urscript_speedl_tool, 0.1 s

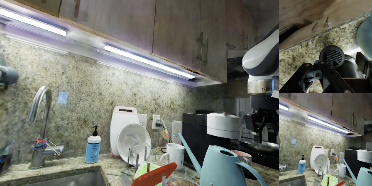R 467 72 431, 5 99 10, -99 6 -9, 54. Camera 292, -1 -14 99, 100 -9 0

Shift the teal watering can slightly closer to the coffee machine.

speedl(in_tool([0.030, 0.108, 0.013, -0.09, -0.05, -0.34]), a=5)
rq_move(99)
